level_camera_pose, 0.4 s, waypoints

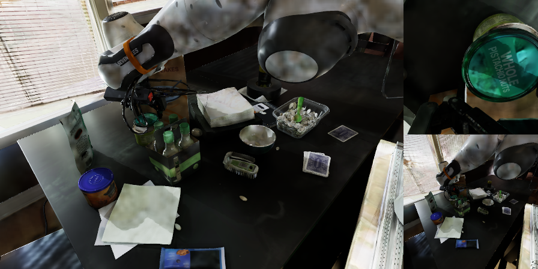R -206 453 720, 4 98 20, -98 0 21, 83. Camera 540, -3 60 80, 100 5 0
R449613430504598520402500521083

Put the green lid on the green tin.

R446619431505598520402501520069
